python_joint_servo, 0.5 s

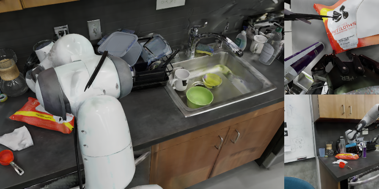R joints -3 29 10 -102 -21 118 75, 605 13 26, -17 -25 -95, 81 52 -28, 47. Camera -219 35 881, 67 -26 -70, -35 -94 2
arm.servo_j([-0.054, 0.509, 0.179, -1.785, -0.371, 2.061, 1.308])
arm.gripper.move(0.047)

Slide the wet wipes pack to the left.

arm.servo_j([0.051, 0.569, 0.218, -1.698, -0.346, 2.018, 1.416])
arm.gripper.move(0.046)
